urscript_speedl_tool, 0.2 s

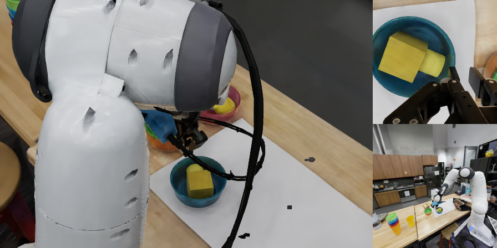R -3 879 790, 1 100 2, -54 -1 84, 23. Camera 965, 0 71 70, 100 0 0

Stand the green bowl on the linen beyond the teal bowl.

speedl(in_tool([-0.025, 0.149, -0.023, 0.00, 0.01, -0.08]), a=5)
rq_move(193)
